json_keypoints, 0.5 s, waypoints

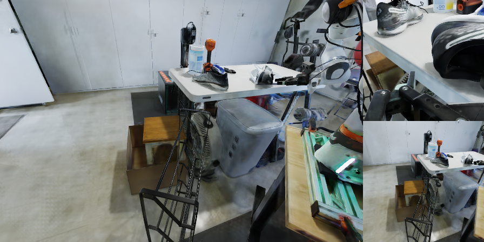R 284 -492 55, 95 17 -26, 15 -98 -9, 88. Camera 339 676 370, 40 -73 -55, -86 -50 4
{"arm": {"points": [169.8, -512.2, 86.4, 275.8, -438.8, 60.1, 292.2, -545.1, 50.8]}}

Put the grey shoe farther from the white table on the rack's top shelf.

{"arm": {"points": [204.7, -515.9, 93.4, 304.9, -434.7, 67.0, 328.3, -539.4, 54.8]}}
